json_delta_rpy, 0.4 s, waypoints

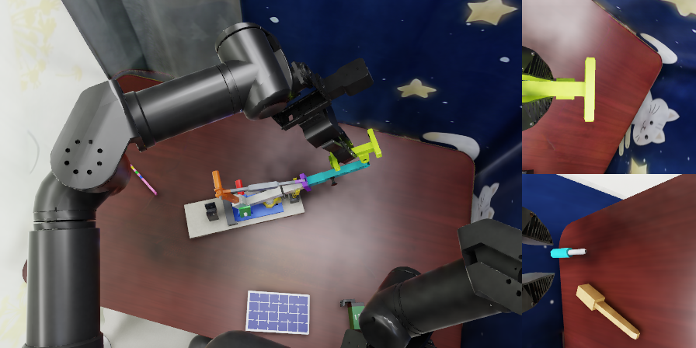R 159 -347 62, -3 -60 -80, 100 -8 1, 30. L 524 -70 201, -1 -61 -79, -89 -36 29, 16. Camera 148 14 969, 35 9 -93, 26 -97 0

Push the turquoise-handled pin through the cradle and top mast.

{"right": {"position": {"x": -8.6, "y": -6.4, "z": -10.0}, "rotation": {"roll": -0.1, "pitch": 0.5, "yaw": -0.1}, "grip": 0.32}, "left": {"position": {"x": -0.1, "y": -0.3, "z": 0.2}, "rotation": {"roll": 0.0, "pitch": -0.1, "yaw": 0.0}, "grip": 0.00}}
